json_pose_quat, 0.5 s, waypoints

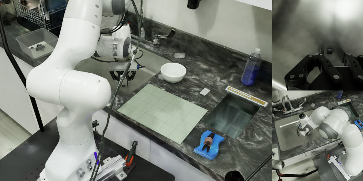R 538 212 -129, -2 -3 -100, -55 84 -2, 41. Camera -439 -544 830, 64 44 -63, 57 -82 1
{"arm": {"position": [0.538, 0.212, -0.129], "rotation": [0.013, 0.285, -0.958, 0.012], "gripper": 0.041}}

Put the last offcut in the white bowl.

{"arm": {"position": [0.540, 0.215, -0.135], "rotation": [0.011, 0.281, -0.960, 0.008], "gripper": 0.040}}
